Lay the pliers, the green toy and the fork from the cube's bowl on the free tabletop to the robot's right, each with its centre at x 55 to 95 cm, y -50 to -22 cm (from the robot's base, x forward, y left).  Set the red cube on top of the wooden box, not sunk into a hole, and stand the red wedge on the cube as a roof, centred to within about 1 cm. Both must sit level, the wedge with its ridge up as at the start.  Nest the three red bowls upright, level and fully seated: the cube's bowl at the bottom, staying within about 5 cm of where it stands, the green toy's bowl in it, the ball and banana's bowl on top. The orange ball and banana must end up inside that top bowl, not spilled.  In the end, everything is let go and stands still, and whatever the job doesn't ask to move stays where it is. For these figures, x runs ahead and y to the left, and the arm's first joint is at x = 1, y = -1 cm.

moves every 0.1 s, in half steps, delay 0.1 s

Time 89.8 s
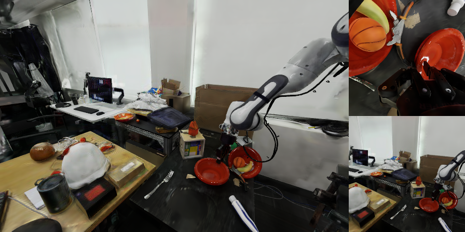C521 R565628397477595480429470436026e637480355

R501502502500502500506
hold
hold
hold
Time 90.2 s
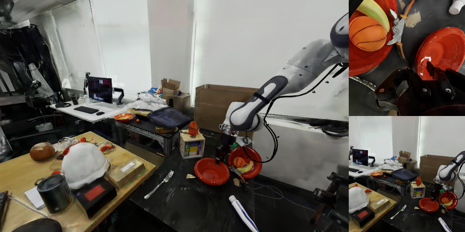C521 R565629398478596481429471436042e636481356

hold
hold
hold
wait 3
R498498496
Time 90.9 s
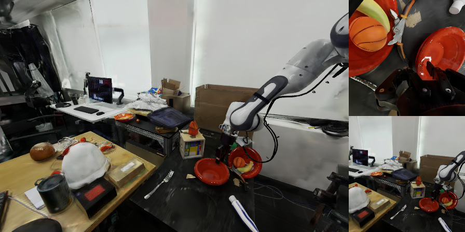C521 R565629398478596481429471436042e636481356

R498498496
R498498496
R498498496
R498498496
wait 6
R506472494
R511446494501500497500
